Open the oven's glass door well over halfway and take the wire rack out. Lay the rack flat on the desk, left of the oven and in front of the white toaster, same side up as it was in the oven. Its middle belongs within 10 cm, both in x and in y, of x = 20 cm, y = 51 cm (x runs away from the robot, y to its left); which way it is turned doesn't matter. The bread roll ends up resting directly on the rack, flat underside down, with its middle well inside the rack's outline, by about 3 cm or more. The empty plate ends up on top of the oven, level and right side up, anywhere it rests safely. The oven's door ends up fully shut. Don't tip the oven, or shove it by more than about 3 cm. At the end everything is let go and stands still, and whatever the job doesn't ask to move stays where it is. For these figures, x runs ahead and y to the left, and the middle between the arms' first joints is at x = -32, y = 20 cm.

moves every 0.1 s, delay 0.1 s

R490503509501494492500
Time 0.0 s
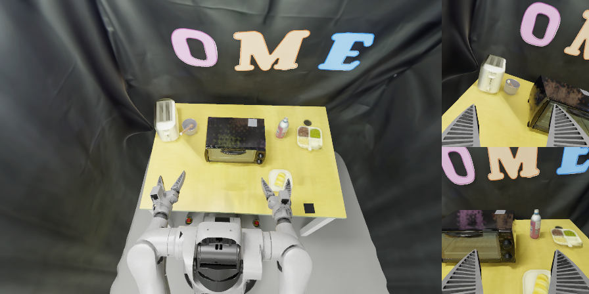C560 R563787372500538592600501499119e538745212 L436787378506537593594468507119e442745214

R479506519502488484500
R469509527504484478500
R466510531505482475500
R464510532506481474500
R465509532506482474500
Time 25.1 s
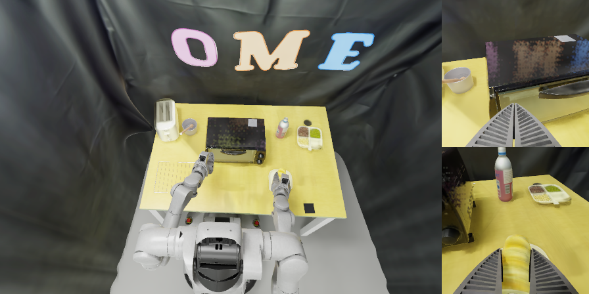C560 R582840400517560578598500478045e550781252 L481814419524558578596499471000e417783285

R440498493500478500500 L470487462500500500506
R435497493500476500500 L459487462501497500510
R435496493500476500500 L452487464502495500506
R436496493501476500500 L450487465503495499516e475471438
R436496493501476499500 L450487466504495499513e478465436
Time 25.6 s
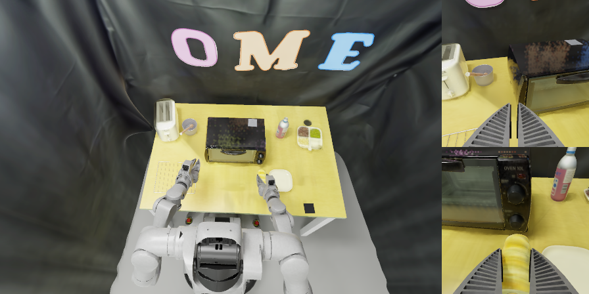C560 R553839398488561578599502514045e561779248 L460806405520555581597499477013e409777266

R437496494501477499500 L449488467503494500518
R437495497501478499500 L450489466503494500513
R436496499501480499500 L449488467503494499518
R439498499501482499500 L449489467503494499513
R439498501501484500500 L450488468503494499517
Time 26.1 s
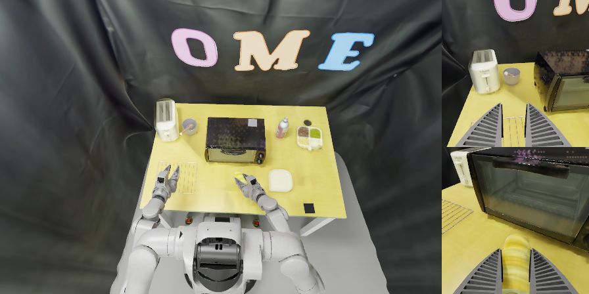C560 R519838395459561568587502550045e571780255 L432798392511549587599500487040e403759237

R439498503501485500500 L451488469503494499512
R439499505501487499500 L462491476502495499511
R440499506501490499500e479512532 L473495482501497500506
R438498508501492500500e471511529 L487498491
R436498508500494501500 L496500496
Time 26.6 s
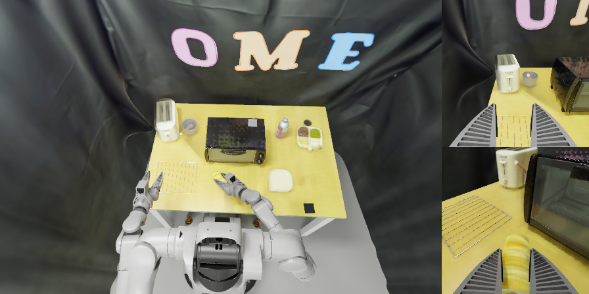C560 R484839396445561557572501569045e566785271 L411793381505545589600500495058e409744220

R436499509501495500500 L500500499
R436500511501497500500 Le494495500
R436500511501498500500 Le493494500
R435500511501498500500
R435501510501497501500
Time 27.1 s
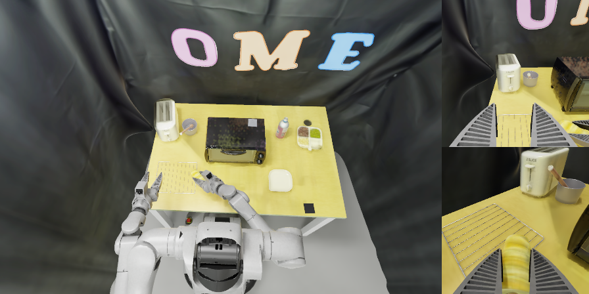C560 R456841399442561553568501573045e550787282 L412793381505545589600499495058e409743220

R435500510
R445510511
R455521510501498500500
R472524509
R481518508
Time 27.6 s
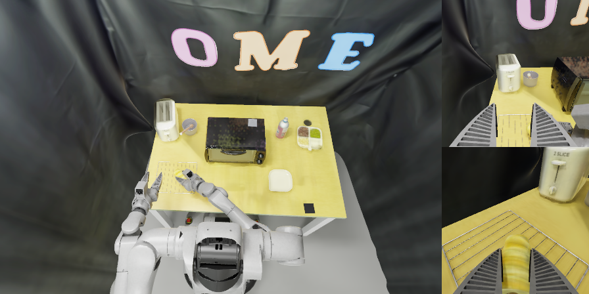C560 R430851403440562551566502575045e532784292 L412793381505545589600499495058e408742220

R490514505 Le494496500
R494511502 Le494495500
R497504502501500500526
R498499501501500500526
R498498501501499500517
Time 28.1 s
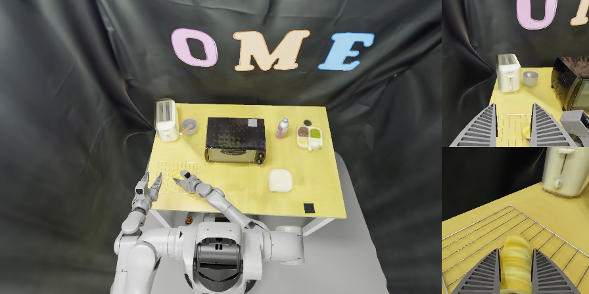C560 R428856405440561552566502575060e529782295 L412793381505545589600499495058e407741220

R498499501
R498498501
R498498500
R498499499
hold
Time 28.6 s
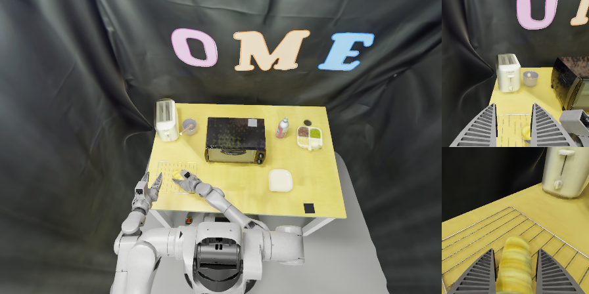C560 R428856405440561552566501575069e529782295 L412793381505545589600499495058e407741220

hold
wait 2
R505489496
R509477492
R518471486
R526470483500500500500
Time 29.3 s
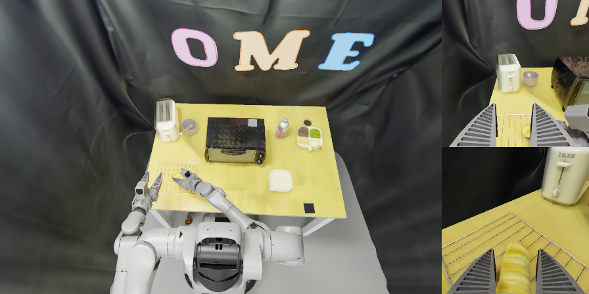C560 R430846403439560552565501576069e535784291 L412793381505545589600499495058e407741220

R543478487501499502500
R556488489501498503500
R565497491502498502500
R565498492502497503500
R566499492502497503500
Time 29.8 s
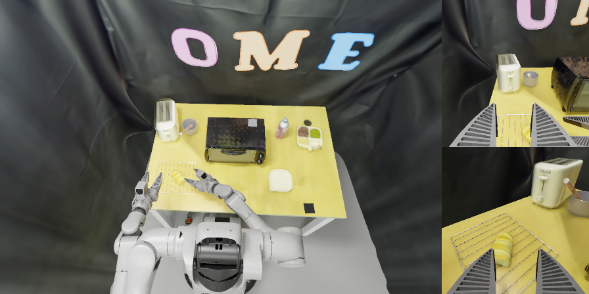C560 R455838398434555552562501578069e555786281 L412793381505545589600499495058e407741220

R566498492503497503500
R564498490503497503500
R565499490503497502500e541486475
R565500489504498500500e537484473
R562501487505498499500
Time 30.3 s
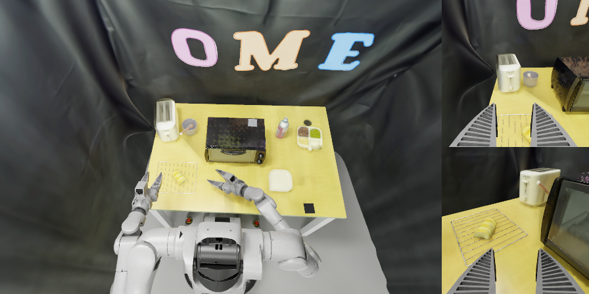C560 R488835395430548553559497581069e578781270 L412793381505545589600499495058e407741220

R562503486508499497495
R564505487510500494495
R564507485511501490492
R565507486513503487495
R563509484514503484491
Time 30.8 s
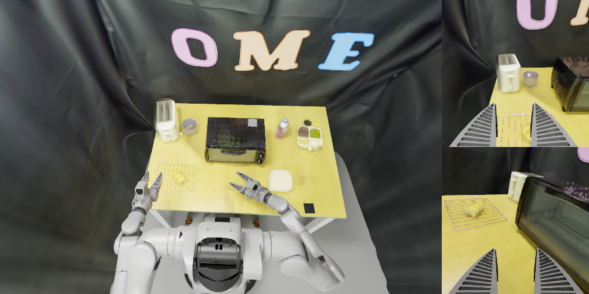C560 R517834391435546561557476578061e591771257 L412793381505545589600499495058e407741220

R563510483514504481493
R561511483514505478489e507474465
R558510482513505476493e503476466
R554510483510505475489
R555510485508506473493
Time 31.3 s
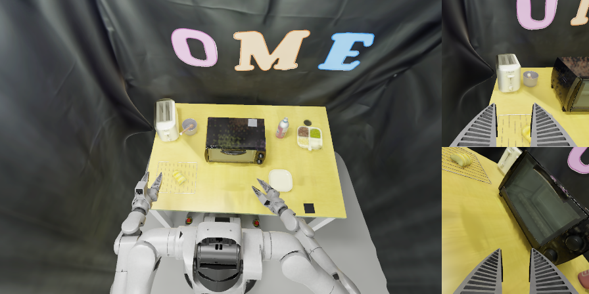C560 R547837384459549577544437564044e596759242 L412793381505545589600499495058e407741220

R556509486506506472489
R558509486505506471493
R558510488503505472489
R556512488501505473493
R541521494500504482495
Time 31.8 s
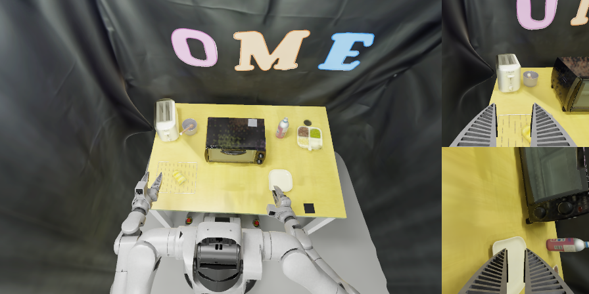C560 R575842378493555583510417555025e596752234 L412793381505545589600499495058e407741220

R529529500499503491500
R521527507500502496500
R515522508
R507511506
R504502504
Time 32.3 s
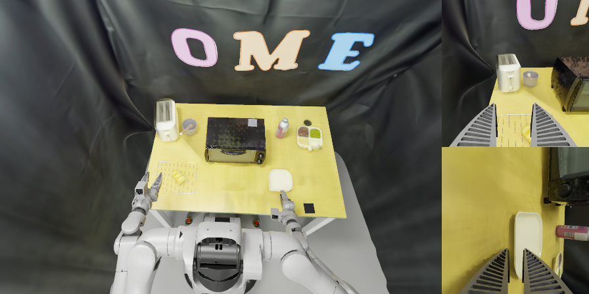C560 R585855377502557582501418557022e595756237 L412793381505545589600499495058e407741220

R501499502
hold
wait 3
R498502506500501500500
R496504511500502499500
R500502514
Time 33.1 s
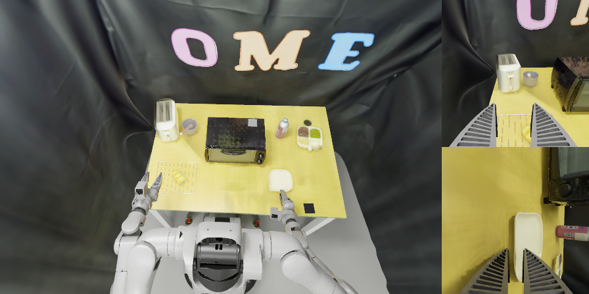C560 R584856378502556583502417556022e594757238 L412793381505545589600499495058e407741220

R503499514
R503502506501501500477
R503506499500501500477
R502505498500501500495
hold
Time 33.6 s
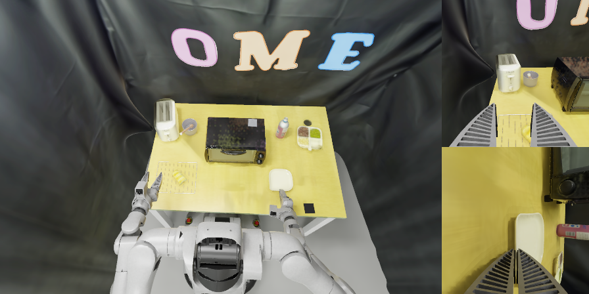C560 R585858381504556583502417556003e593760240 L412793381505545589600499495058e407741220

R500485500
R500470500
R502464499
R501469496
R501483497
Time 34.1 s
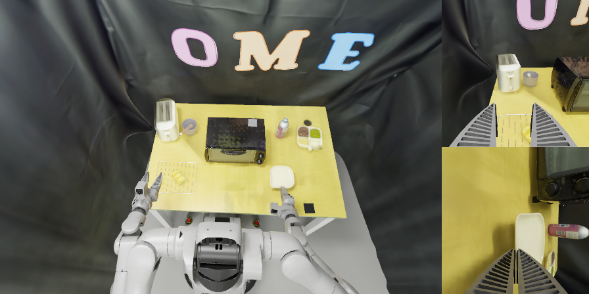C560 R585847382504555583503417555003e595757238 L412793381505545589600499495058e407741220

R501495497
R502500499
R503499500
R503498500
R503498500
R502499500
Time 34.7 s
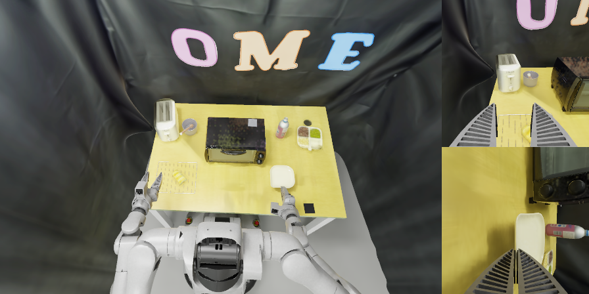C560 R585844381504556583503417556003e597754237 L412793381505545589600499495058e407741220

hold
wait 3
R500486500500501500497
R501473501500503500497
R499456499500506500497
R499445498500507500497
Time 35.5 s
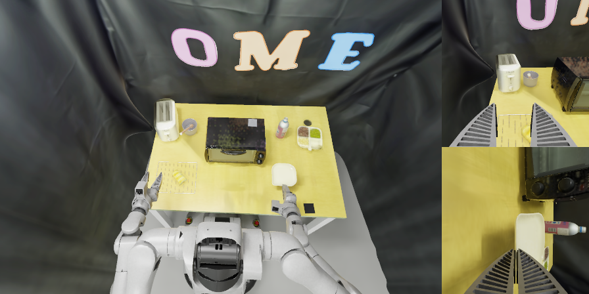C560 R585834382509556582505417556003e598752236 L412793381505545589600499495058e407741220

R498438499500508500497
R498439498500508500497
R492439506500506500497
R485442513500504500497
R475455524502500500497
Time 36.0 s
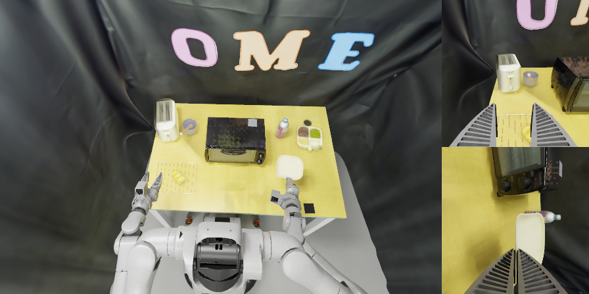C560 R584807382518558580511418557003e601749237 L412793381505545589600499495058e407741220

R470466532503496500497e511521549
R470477536503494499497e501526544
R469484537503494500497
R467490539502493500497
R465489543503492499497
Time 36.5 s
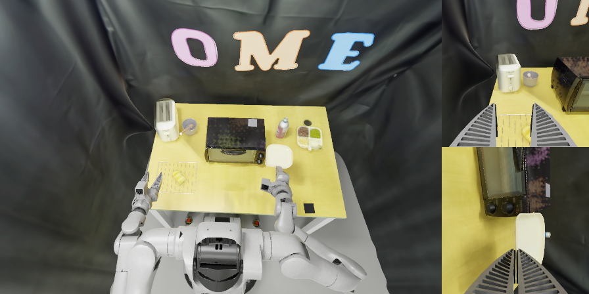C560 R568799395511559580508419558003e604759258 L412793381505545589600499495058e407741220

R462490545504491499497e482529539
R460491547503491499497e478529538
R457494545502491500497
R458492546503490500497
R457493545502490500497
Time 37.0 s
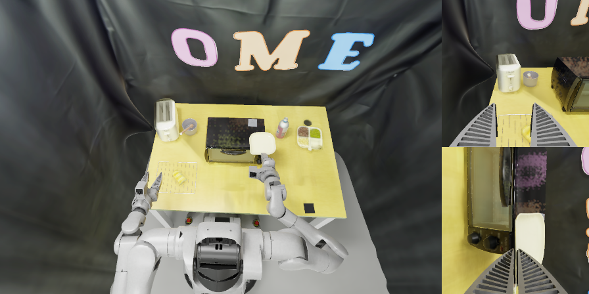C560 R549799415499557582499418557003e597771278 L412793381505545589600499495058e407741220

R456495544502490500497
R459496542502491500497
R462498540502492500497
R475507531501495500497
R486515523
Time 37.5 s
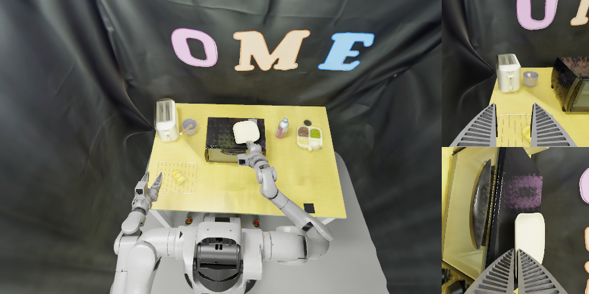C560 R532800434487557581490418556003e589776295 L412793381505545589600499495058e407741220

R493517512
R495514505
R497507502
R497504500
R496502499
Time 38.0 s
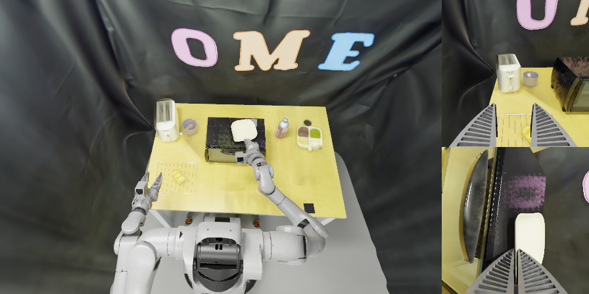C560 R530806439487556582490417555003e585777297 L412793381505545589600499495058e407741220

R497502499
R497502499
R498501500
R498501500
hold
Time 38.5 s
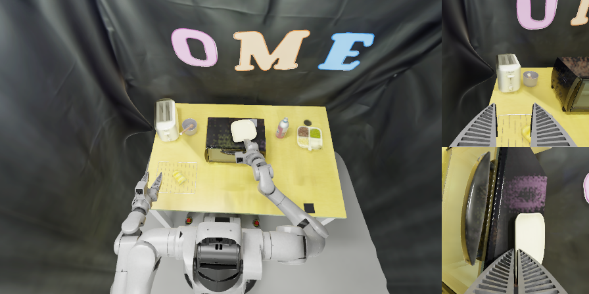C560 R529806438486556582490417555003e585777297 L412793381505545589600499495058e407741220

hold
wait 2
R500497502500500500514
R499495503500500500514
R502489492500500500513
R505485480
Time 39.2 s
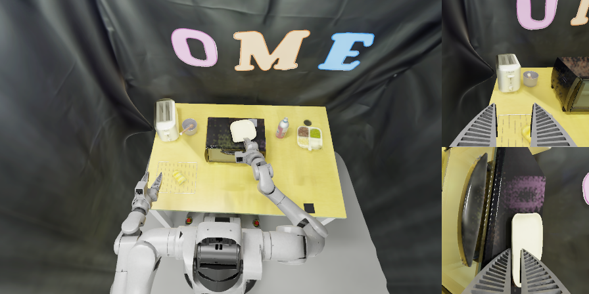C560 R528805438486556582490417555014e586777297 L412793381505545589600499495058e407741220

R514483471500501500513
R519484465500501500512
R526484455499500499528
R530485448499500499523
R524492454498500499523
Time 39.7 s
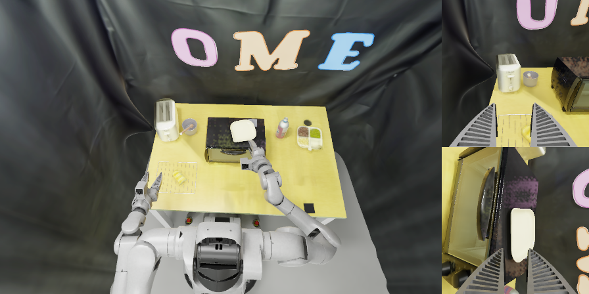C560 R536793423486554583490416553041e596772287 L412793381505545589600499495058e407741220

R516499463498500500513
R508501481499500500506
R503506490
R501502497
Re497503500
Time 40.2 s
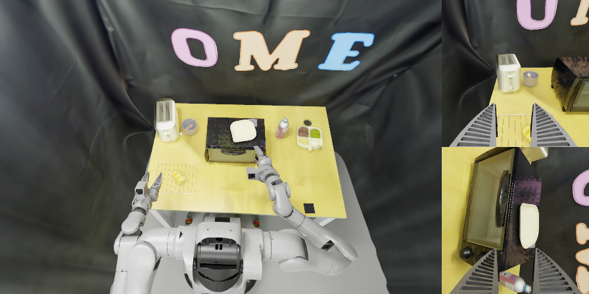C560 R541792411486556582489417554058e604765275 L412793381505545589600499495058e407741220

hold
hold
hold
hold
hold
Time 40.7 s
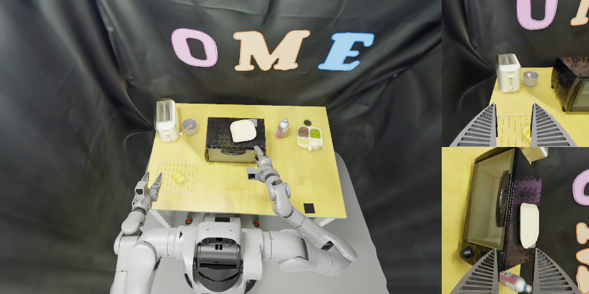C560 R541792411486556582490417555058e603765275 L412793381505545589600499495058e407741220

hold
hold
hold
hold
hold
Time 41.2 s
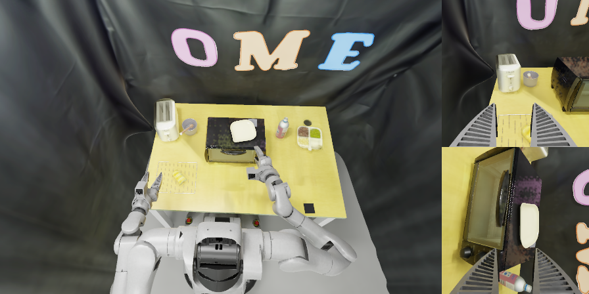C560 R541792411486556582489417555058e603765275 L412793381505545589600499495058e407741220

hold
hold
hold
hold
hold
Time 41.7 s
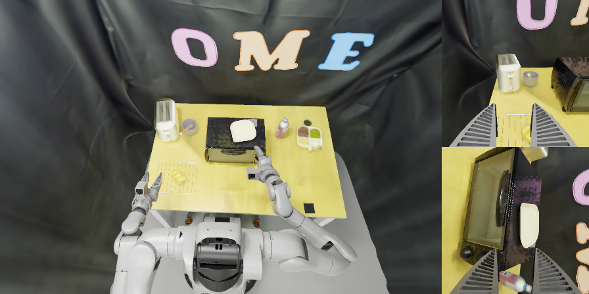C560 R541792411486556582489417555058e603765275 L412793381505545589600499495058e407741220

done
